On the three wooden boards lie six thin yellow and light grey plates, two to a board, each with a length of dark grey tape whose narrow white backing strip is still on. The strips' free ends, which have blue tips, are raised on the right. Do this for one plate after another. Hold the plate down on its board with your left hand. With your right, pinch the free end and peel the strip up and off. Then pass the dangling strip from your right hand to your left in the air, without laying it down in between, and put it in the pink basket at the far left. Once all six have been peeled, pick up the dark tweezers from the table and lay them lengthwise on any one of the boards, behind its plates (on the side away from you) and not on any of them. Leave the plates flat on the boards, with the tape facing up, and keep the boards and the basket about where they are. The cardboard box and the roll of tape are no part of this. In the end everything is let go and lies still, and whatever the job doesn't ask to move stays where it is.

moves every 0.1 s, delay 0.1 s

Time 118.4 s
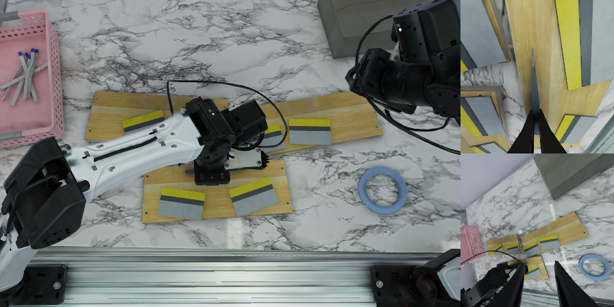C573 R557653330477585548590537478042 L495709305500600500505500400009

L496507498
L496507498
L496507498499501502514
L496507498499501502512
L496506498499500502511
L496506498
L496506497
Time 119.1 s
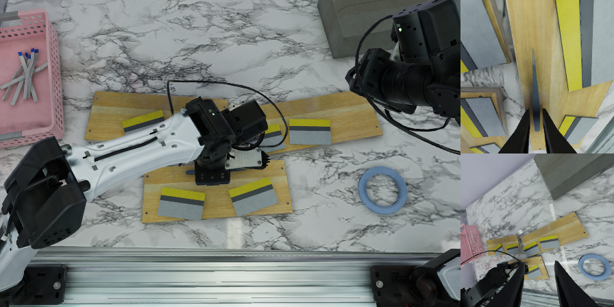C573 R557653330477585548590537478042 L495709305500600500505500400020

L496504498
L496503498
L496502498
L498497499
L501491500501500499500
